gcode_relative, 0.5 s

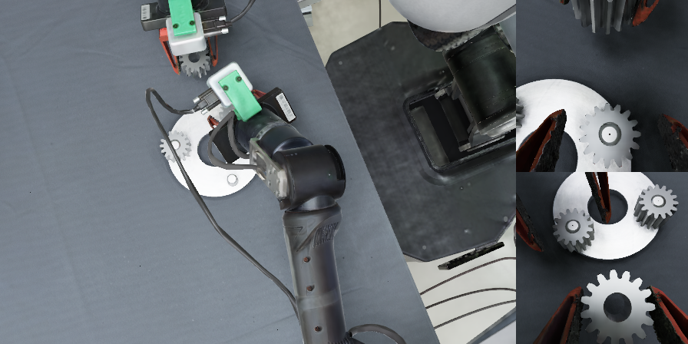R 265 -146 69, 12 62 -77, 98 -19 0, 42. L 240 -65 41, 15 -64 -75, -98 -22 0, 61. Camera 294 153 823, -6 -16 -99, -93 38 0

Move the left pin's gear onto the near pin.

T1 G91 G1 X0.0 Y0.0 Z0.0 A0.0 B0.0 C0.0 S24.6
T2 G91 G1 X-2.3 Y6.9 Z29.2 A0.0 B0.0 C0.0 S61.9
